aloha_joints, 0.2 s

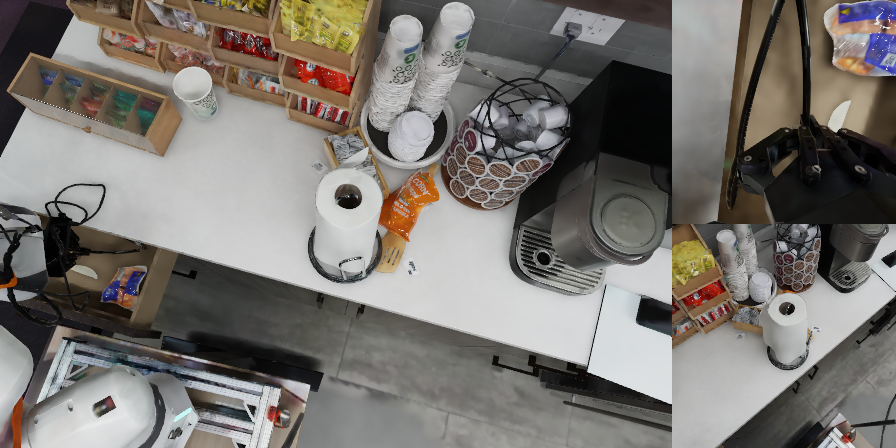R joints 45 43 7 -127 -67 157 17, 283 358 64, 21 -19 -96, -97 -14 -19, 8. Camera 199 -334 1177, 27 6 -96, 23 -97 0
[0.778, 0.755, 0.117, -2.221, -1.167, 2.735, 0.295, 0.09]

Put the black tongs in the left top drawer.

[0.833, 0.796, 0.022, -2.212, -1.342, 2.883, 0.499, 0.00]
